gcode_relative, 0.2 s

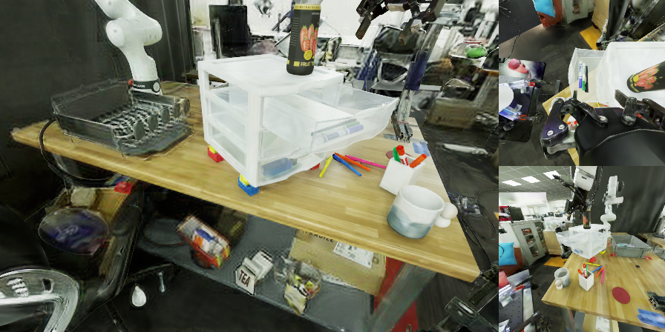R 545 60 397, -6 51 -86, 99 11 -1, 82. Camera 189 539 450, 73 -40 -56, -47 -88 2

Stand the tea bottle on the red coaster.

G91 G1 X13.2 Y2.2 Z-0.3 A4.0 B1.0 C-3.6 S82.8
